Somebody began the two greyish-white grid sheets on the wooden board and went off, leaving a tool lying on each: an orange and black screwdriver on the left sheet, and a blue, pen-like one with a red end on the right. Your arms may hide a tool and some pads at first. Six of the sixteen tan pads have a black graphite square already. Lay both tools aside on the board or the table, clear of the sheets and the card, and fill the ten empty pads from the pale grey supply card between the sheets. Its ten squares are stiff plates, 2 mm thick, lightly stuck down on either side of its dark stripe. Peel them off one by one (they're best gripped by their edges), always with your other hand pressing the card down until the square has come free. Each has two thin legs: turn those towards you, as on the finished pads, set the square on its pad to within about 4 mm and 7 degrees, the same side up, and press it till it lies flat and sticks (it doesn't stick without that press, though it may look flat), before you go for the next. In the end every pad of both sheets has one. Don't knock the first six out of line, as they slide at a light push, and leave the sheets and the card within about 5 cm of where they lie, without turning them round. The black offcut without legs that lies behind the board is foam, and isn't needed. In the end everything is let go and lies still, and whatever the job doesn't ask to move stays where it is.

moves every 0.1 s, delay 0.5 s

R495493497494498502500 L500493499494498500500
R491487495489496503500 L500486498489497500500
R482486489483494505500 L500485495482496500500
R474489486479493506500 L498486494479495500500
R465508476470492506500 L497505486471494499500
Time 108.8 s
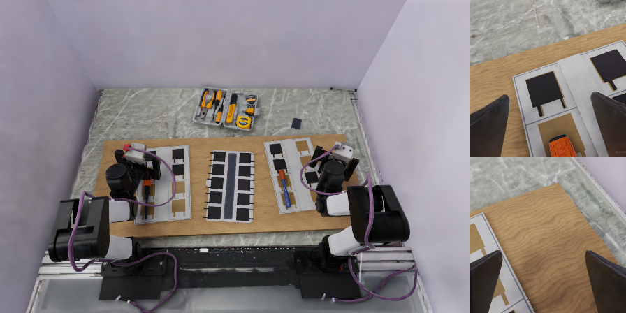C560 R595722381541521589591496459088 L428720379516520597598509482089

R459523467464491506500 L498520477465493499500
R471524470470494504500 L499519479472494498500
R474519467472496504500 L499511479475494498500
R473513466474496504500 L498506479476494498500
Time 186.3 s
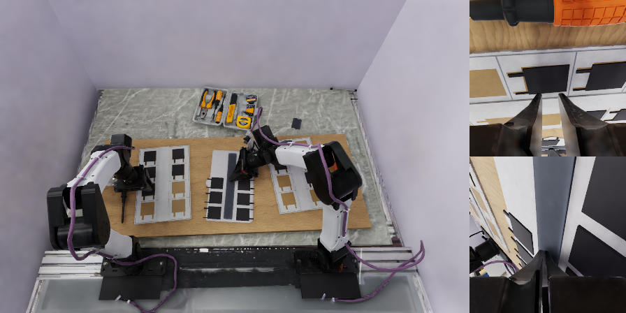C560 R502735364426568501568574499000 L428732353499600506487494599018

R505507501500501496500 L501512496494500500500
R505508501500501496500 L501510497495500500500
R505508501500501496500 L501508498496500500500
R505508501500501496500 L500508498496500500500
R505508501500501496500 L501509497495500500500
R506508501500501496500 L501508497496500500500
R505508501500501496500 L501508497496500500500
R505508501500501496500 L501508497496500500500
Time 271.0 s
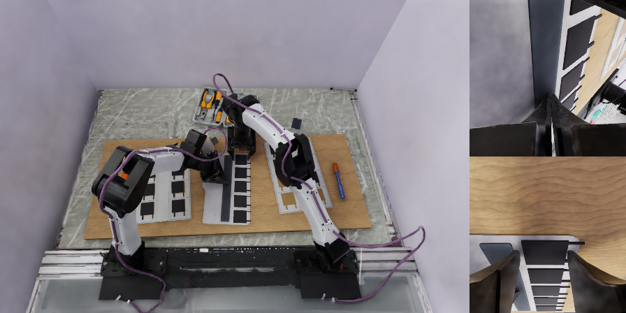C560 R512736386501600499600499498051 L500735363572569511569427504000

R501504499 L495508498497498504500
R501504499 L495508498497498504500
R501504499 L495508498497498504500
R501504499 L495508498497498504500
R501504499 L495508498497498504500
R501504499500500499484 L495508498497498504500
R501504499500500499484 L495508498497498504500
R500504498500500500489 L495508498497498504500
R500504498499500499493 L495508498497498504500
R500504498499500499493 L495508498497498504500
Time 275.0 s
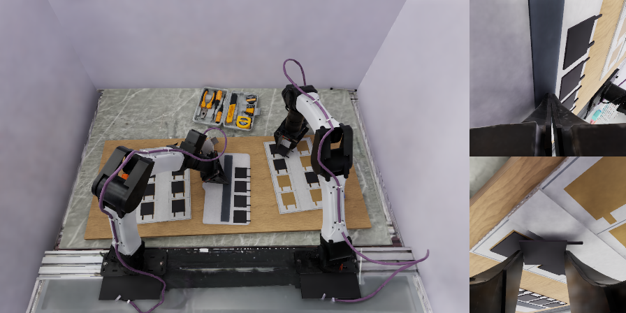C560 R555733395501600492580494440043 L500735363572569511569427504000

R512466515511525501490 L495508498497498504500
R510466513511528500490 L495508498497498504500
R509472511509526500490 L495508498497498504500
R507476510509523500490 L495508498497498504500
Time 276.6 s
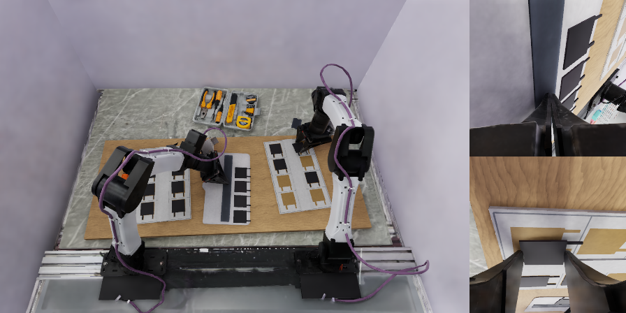C560 R571735398496599491524492403043 L500735363572569511569428504000

R507488511508504496490 L495508498497498504500
R507489511507503496490 L495508498497499504500
R507489511507502496490 L495508498497498504500
R506489510506501497490 L495508498497498504500
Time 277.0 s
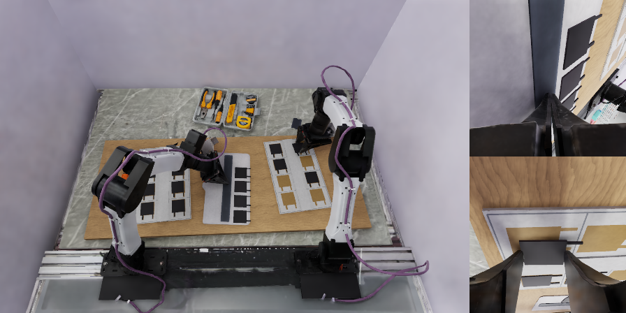C560 R571735397496599490519491402043 L500735363572569511569428504000

R504490506505500498490 L495508498497498504500
R499490499 L495508498497498504500
R495491494 L495508498497498504500
R494495493497498503490 L495508498497499504500
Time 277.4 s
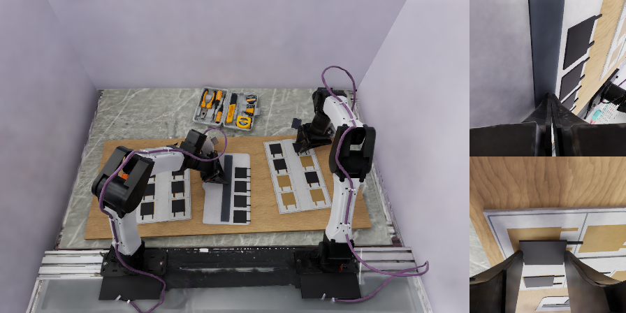C560 R571735398497600492516493402043 L500735363572569511569428504000

R494500492496498503490 L495508498497499504500
R494502493496498502490 L495508498497498504500
R494502494497498502490 L495508498497498504500
R495502497498499502490 L495508498497498504500
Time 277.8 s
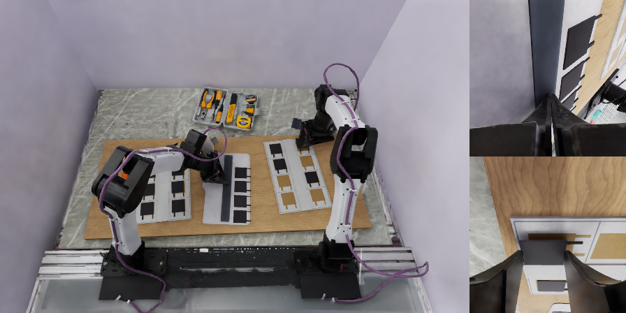C560 R574733402501600500514500401043 L500735363572569511569428504000

R497502498 L495508498497498504500
R498502499 L495508498497498504500
R499502500 L495508498497498504500
R500502500 L495508498497498504500
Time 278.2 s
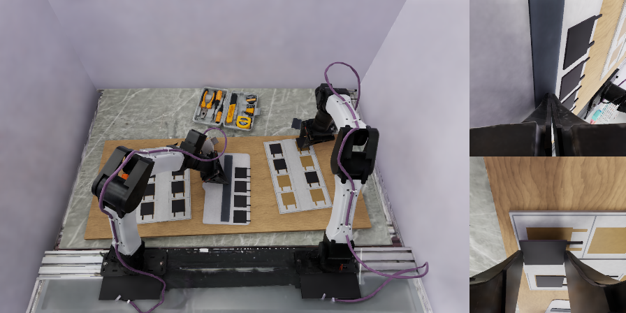C560 R574732401501600499514499401043 L500735363572569511569428504000

R500502501 L495508498497498504500
R500502501 L495508498497498504500
R500502501 L495508498497498504500
R501502501 L495508498497498504500
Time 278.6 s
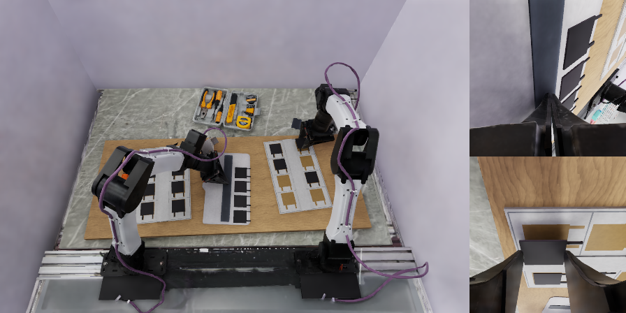C560 R573732401499600498514498401043 L500735363572569511569428504000

R501502501 L495508498497498504500
R501502501 L495508498497498504500
R500502501 L495508498497498504500
R502504500 L495508498497498504500
R504506499 L495508498497498504500
R506508499 L495508498497498504500
R504510499 L495508498497498504500
R503512498 L495508498497498504500
R503512498 L495508498497498504500
R503512498 L495508498497498504500
R503509499 L495508498497499504500
R503509499 L495508498497498504500
R503509499 L495508498497498504500
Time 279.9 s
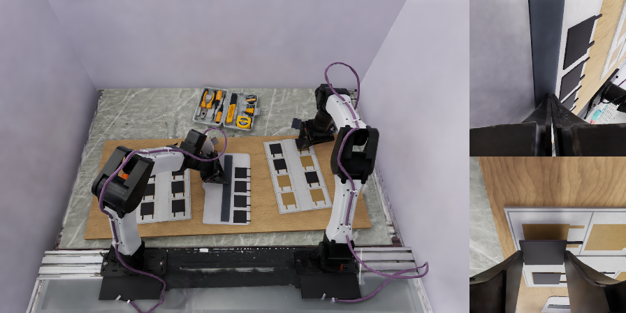C560 R573732401499600498515498401043 L500735363572569511569428504000

R503509499 L495508498497498504500
R503508499 L495508498497498504500
R503505499 L495508498497498504500
R502502500 L495508498497498504500
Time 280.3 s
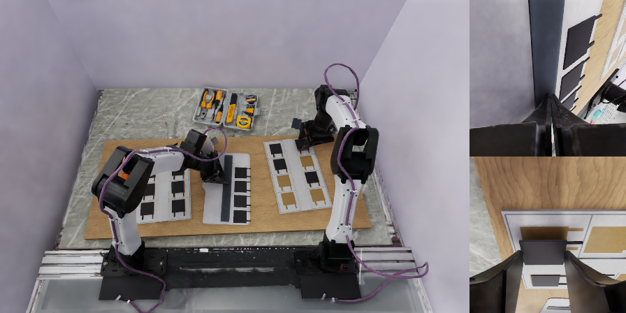C560 R573733400499600498515498401043 L500735363572569511569428504000

L495508498497498504500
L495508498497498504500
L495508498497498504500
L495508498497498504500
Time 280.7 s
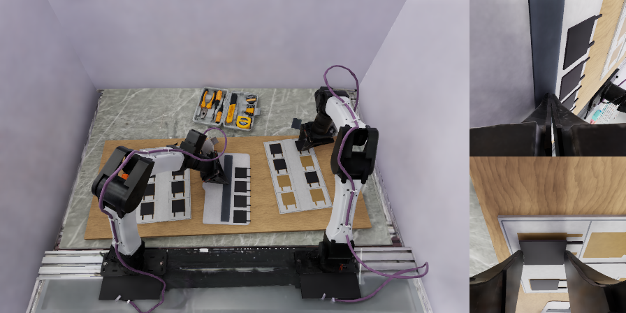C560 R574735400499600497515497401043 L500735363572569511569428504000

L495508498497498504500
L495508498497498504500
R500500500500499500518 L495508498497498504500
R500500500500499500518 L495508498497498504500
R500500500500499500515 L495508498497498504500
L495508498497498504500
L495508498497498504500
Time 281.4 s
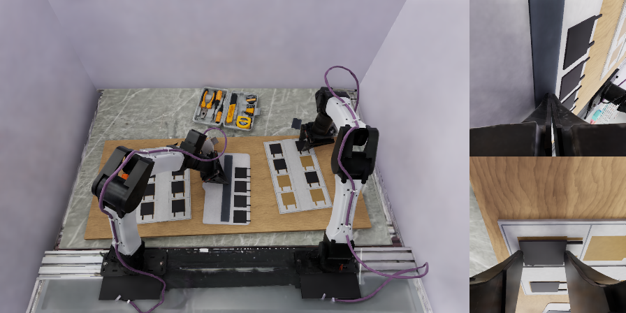C560 R574735400499600498515498401043 L500735363572569511569428504000

L495508498497498504500
L495508498497498504500
R500487503503500500500 L495508498497498504500
R500474506507500500500 L495508498497498504500
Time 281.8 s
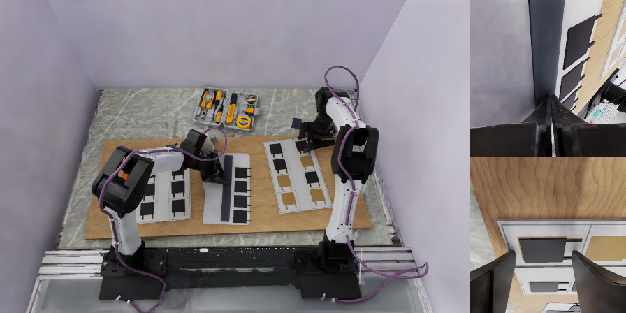C560 R574735400499600498516498401060 L500735363572569511569428504000

R500474506507500500500 L495508498497498504500
R500475507508500500500 L495508498497498504500
R500478506507500500500 L495508498497498504500
R500482506506500500500 L495508498497498504500
R500483504505500500460 L495508498497498504500
R500483504505500500460 L495508498497498504500
R500483504505501500469 L495508498497498504500
R500483504505501500500 L495508498497498504500
R500483504505500500500 L495508498497498504500
R500483504505500500500 L495508498497498504500
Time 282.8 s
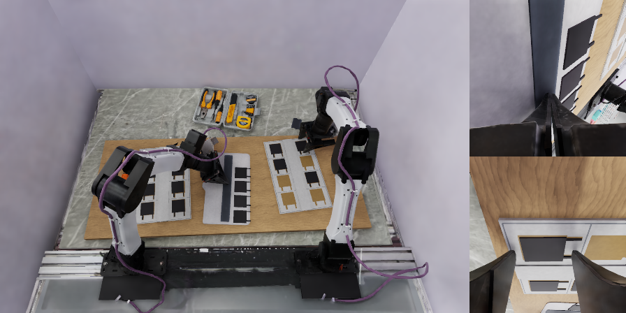C560 R574735400499600498516498401054 L500735363572569511569428504000

R500483504504501500500 L495508498497498504500
R500486503504500500500 L495508498497498504500
R500497501501500500500 L495508498497498504500
R500508499498500500500 L495508498497498504500
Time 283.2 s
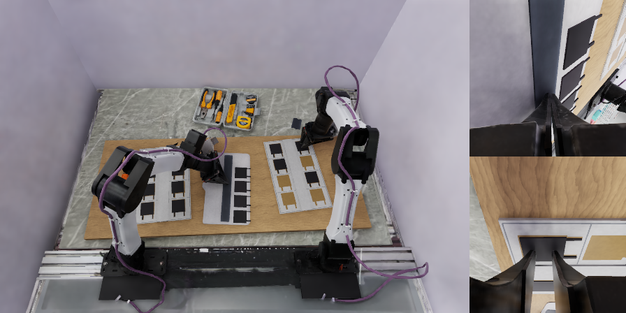C560 R574735400499600498516498401018 L500735363572569511569428504000

R500515497496501500500 L495508498497499504500
R500518497495500500500 L495508498497498504500
R500521497494500500500 L495508498497498504500
R500523496493500500500 L495508498497498504500
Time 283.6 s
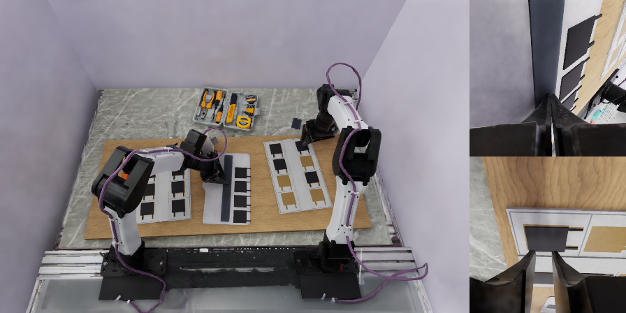C560 R574730401499600502516502401018 L500735363572569511569428504000

R500526495493500500500 L495508498497498504500
R500529495492501500500 L495508498497498504500
R500527495492501500500 L495508498497498504500
R500525495493500500500 L495508498497498504500
R500523496494500500500 L495508498497498504500
R500520496494500500500 L495508498497498504500
R500520496494500500500 L495508498497498504500
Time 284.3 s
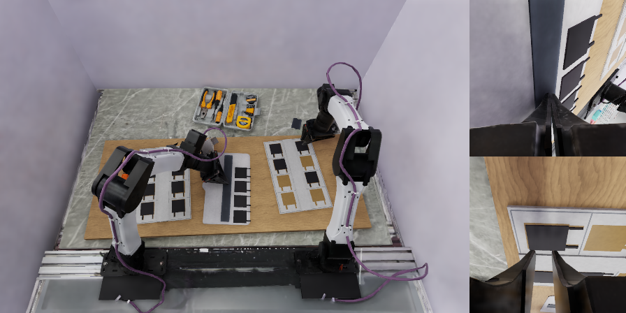C560 R574731401499600502516502401018 L500735363572569511569428504000

R500520496494500500500 L495508498497498504500
R500518497495500500500 L495508498497498504500
R500511499 L495508498497498504500
R500508499 L495508498497498504500
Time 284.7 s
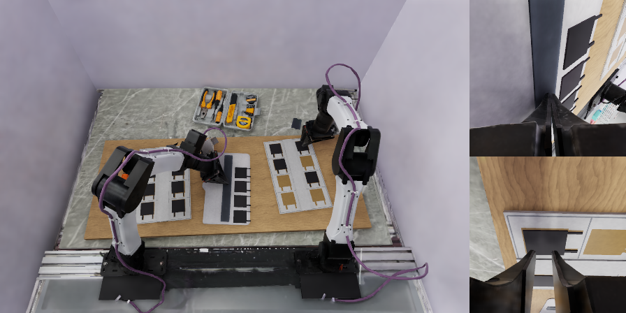C560 R574732400499600500516500401018 L500735363572569511569428504000

R500508498 L495508498497498504500
R500507498 L495508498497499504500
R500507499 L495508498497498504500
R500507499 L495508498497498504500
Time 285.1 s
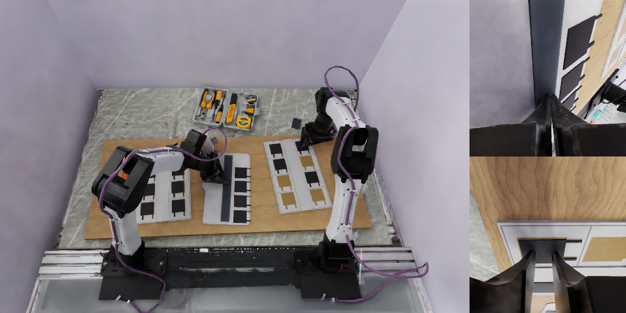C560 R574735400499600497516497401018 L500735363572569511569428504000

R500507499 L495508498497498504500
R500507499 L495508498497498504500
R500507499 L495508498497498504500
R500507499 L495508498497498504500
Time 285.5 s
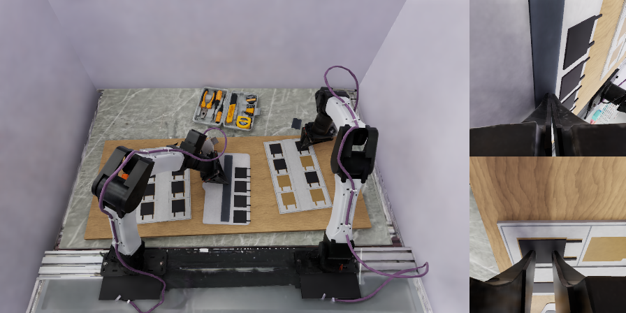C560 R574735400499600496516497401018 L500735363572569511569428504000

R500507499 L495508498497498504500
R500488504504500500500 L495508498497498504500
R500470509509500500500 L495508498497498504500
R500467508509500500500 L495508498497498504500
R500465507508500500500 L495508498497498504500
R500463506507500500500 L495508498497498504500
R500462505507500500500 L495508498497498504500
R492465498505493500500 L495508498497498504500
R484468489503486499500 L495508498497498504500
R471468483503481499533 L495508498497498504500
R460467480504478499533 L495508498497498504500
R460467481505479500524 L495508498497498504500
R459469478505480500500 L495508498497499504500
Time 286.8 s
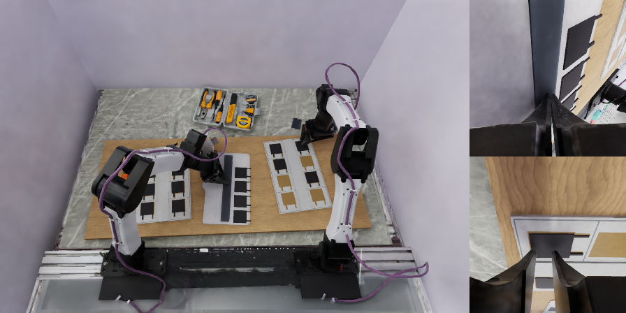C560 R574733402499600499516500401018 L500735363572569511569428504000

R461472478505482500500 L495508498497498504500
R460475477505483500500 L495508498497498504500
R455476478506482501500 L495508498497498504500
R453475479507482501500 L495508498497498504500
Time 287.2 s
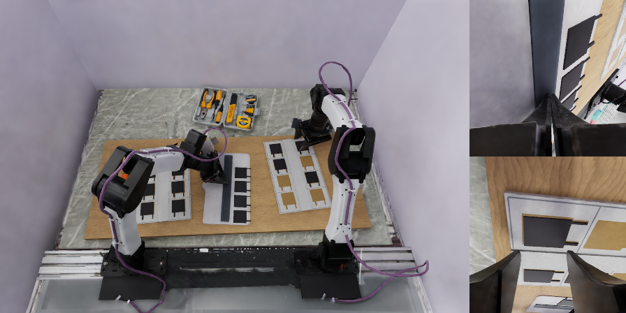C560 R568732399499600498530498405050 L500735363572569511569428504000

R454475480507482501500 L495508498497499504500
R467475487508487501500 L495508498497498504500
R468476487507487502500 L495508498497498504500
R467477485507487502500 L495508498497498504500
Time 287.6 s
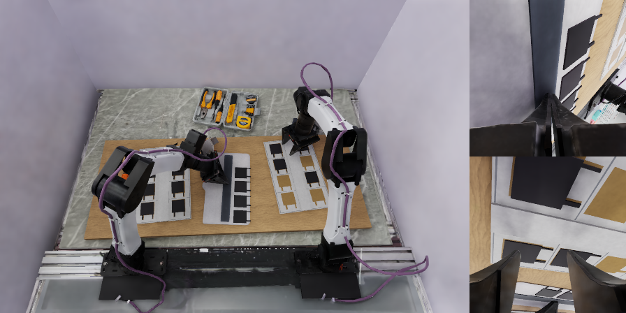C560 R556731392500600496546496411050 L500735363572569511569428504000

R462477483507485502500 L495508498497498504500
R455478480507481502500 L495508498497498504500
R453478479507479502500 L495508498497498504500
R464478484507482502500 L495508498497498504500
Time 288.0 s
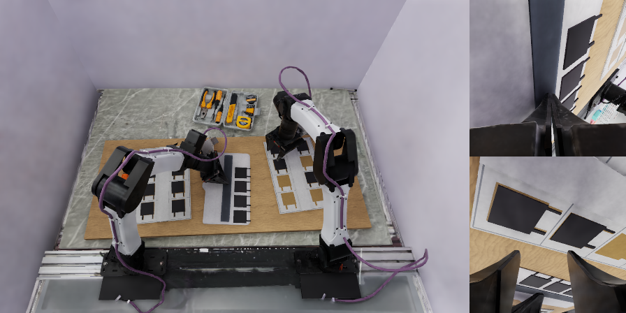C560 R542730386500600496560497420050 L500735363572569511569428504000

R467480487507481502500 L495508498497498504500
R468481490507480503500 L495508498497498504500
R469482493507477503500 L495508498497498504500
R470484493507474502500 L495508498497498504500
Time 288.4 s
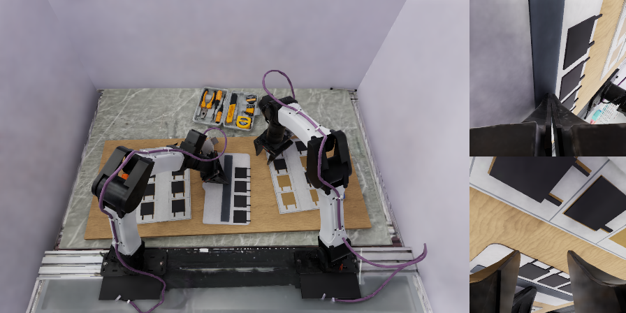C560 R532730381501600497570497429050 L500735363572569511569428504000

R476488495506473502500 L495508498497498504500
R483491495505473501500 L495508498497498504500
R489497496503475500500 L495508498497498504500
R491499498503478500500 L495508498497498504500
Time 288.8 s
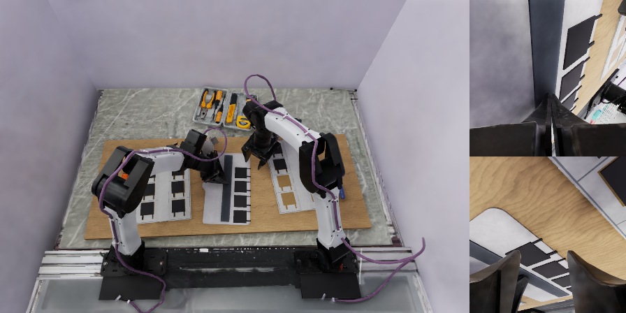C560 R522730376501600498582498443050 L500735363572569511569428504000

R491501498502481500500 L495508498497498504500
R491500497502484500500 L495508498497498504500
R491496499503488501500 L495508498497498504500
R491494500504488502500 L495508498497498504500
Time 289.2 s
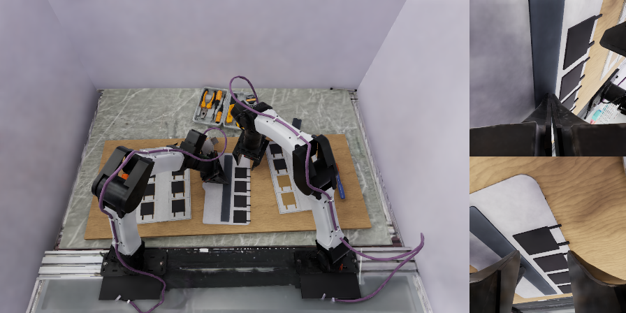C560 R516730374500600500593500464050 L500735363572569511569428504000

R491493501504487502500 L495508498497498504500
R491495501504485502500 L495508498497498504500
R491497500503485501500 L495508498497498504500
R491495500503488502500 L495508498497498504500
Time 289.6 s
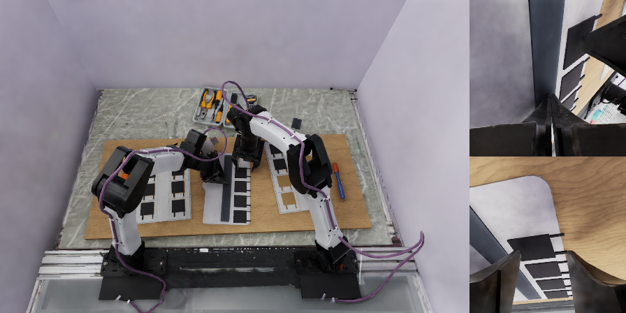C560 R516734373502600497598498480050 L500735363572569511569428504000

R491492501504491502500 L495508498497498504500
R491492500504494502500 L495508498497498504500
R491492500503496502500 L495508498497498504500
R492492499503496502500 L495508498497499504500
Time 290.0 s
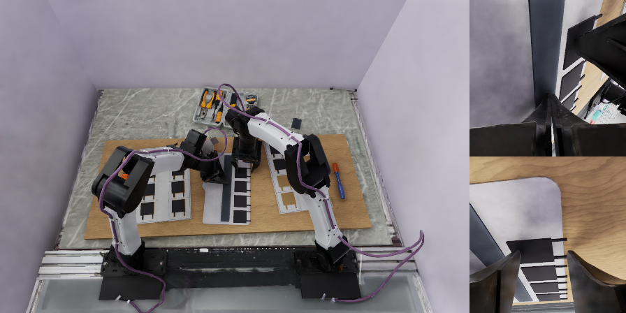C560 R515735372502600497599498488050 L500735363572569511569428504000

R492492499503497502500 L495508498497498504500
R492492499503497502500 L495508498497498504500
R492492499502498502500 L495508498497498504500
R492492499502499503500 L495508498497498504500
